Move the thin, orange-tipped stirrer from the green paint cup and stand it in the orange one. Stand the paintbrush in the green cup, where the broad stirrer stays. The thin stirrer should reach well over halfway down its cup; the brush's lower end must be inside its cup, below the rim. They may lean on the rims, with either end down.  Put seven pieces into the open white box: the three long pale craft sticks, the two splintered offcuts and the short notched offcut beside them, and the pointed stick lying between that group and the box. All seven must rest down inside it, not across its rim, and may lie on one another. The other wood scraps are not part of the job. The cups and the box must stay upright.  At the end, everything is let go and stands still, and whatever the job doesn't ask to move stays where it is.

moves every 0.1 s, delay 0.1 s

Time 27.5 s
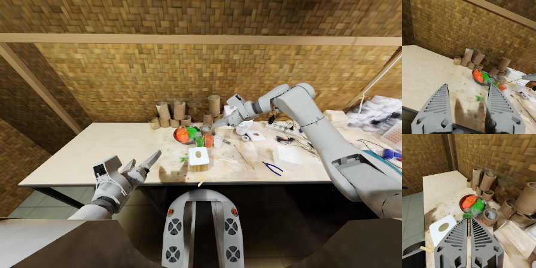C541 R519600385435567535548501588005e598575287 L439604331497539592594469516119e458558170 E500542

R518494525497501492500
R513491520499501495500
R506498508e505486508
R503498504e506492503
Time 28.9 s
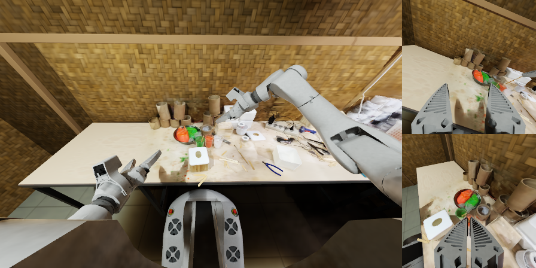C541 R525599393443575532548499587005e599565297 L439604331497539592594469516119e458558170 E500542

R496522500
R495532501499501501500
R494541501
R494543502
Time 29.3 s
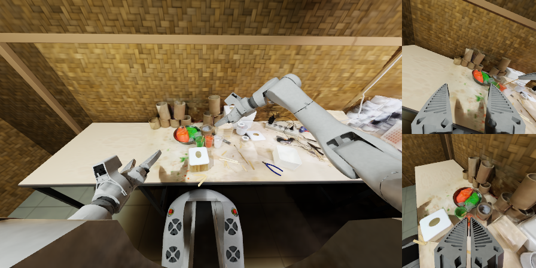C541 R523608393442575532549500587005e598568295 L439604331497539592594469516119e458558170 E500542

R495538501
R496532500
R499522500
R500515500
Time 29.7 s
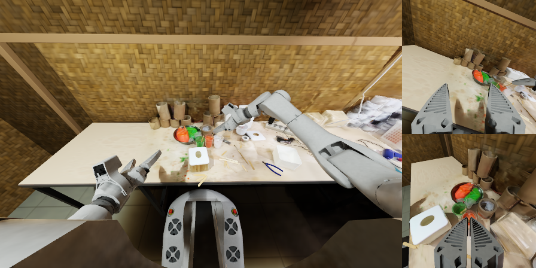C541 R521622394442575532549501587005e596574292 L439604331497539592594469516119e458558170 E500542

R500508500500500500522
R500504500500500500522
R500502500500500500514
hold
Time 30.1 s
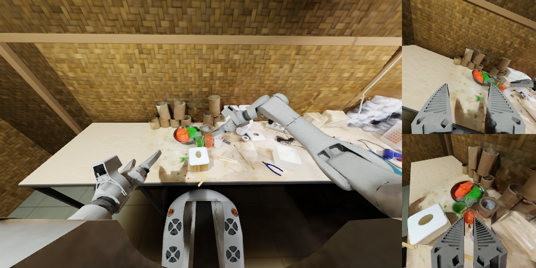C541 R521623393442575532549501587025e595574291 L439604331497539592594469516119e458558170 E500542

hold
hold
hold
hold
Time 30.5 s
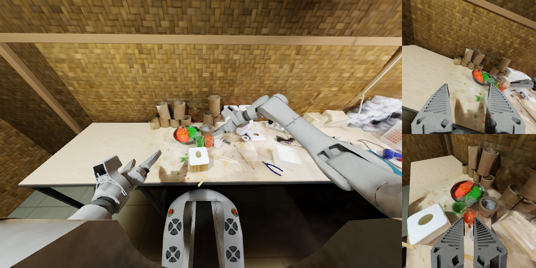C541 R521624393442575532549501587026e595574291 L439604331497539592594469516119e458558170 E500542

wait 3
R503495499
R506489497
R513481493500497499500
R518476488501494498500
R521480487503487495500
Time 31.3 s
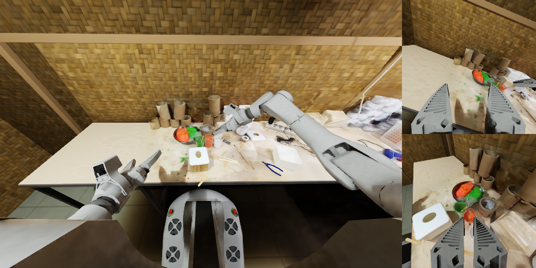C542 R526618391442575530545500589026e600571291 L439604331497539592594469516119e458558170 E500542

R522487484505481493500
R527495485507475490500
R529500484508471489500
R529501485508469489500e518472505
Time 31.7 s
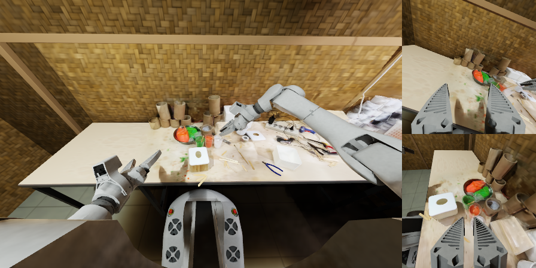C542 R532616384442580518517491598026e607564291 L439604331497539592594469516119e458558170 E500542

R528503484509469489500e514473507
R531500487510469490505
R531508485509469489505
R533514485508469489500
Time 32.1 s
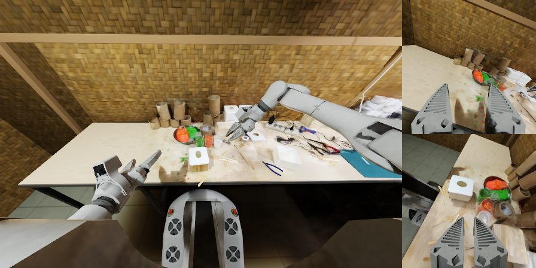C541 R543620375450587502471481594029e612556292 L439604331497539592594469516119e458558170 E500542

R535512488509469489500e506473509
R536516489510468489500
R534521489510468490500
R533529482508468490488
